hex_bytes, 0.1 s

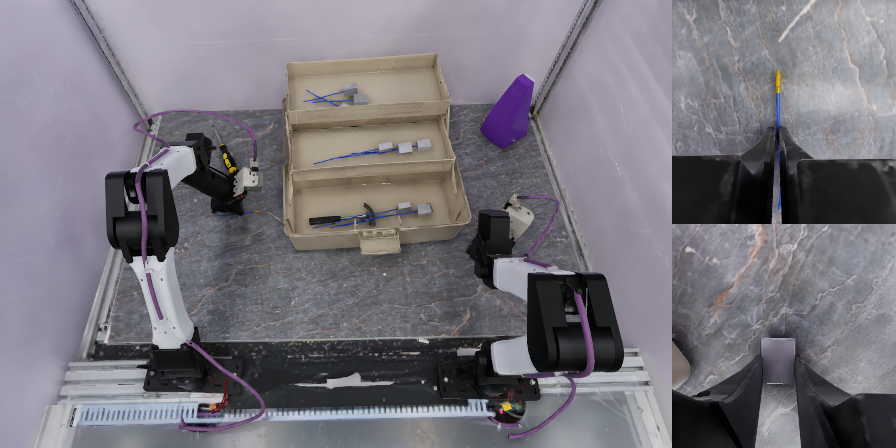R 336 922 465, 36 68 65, 81 12 -57, 25. L -265 925 582, 58 82 4, 8 -1 -100, 1. Camera 943, -2 86 50, 100 2 0

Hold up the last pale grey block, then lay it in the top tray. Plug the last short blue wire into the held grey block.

8198037F080880C7FEFFF8157FD7DF805804807FFF
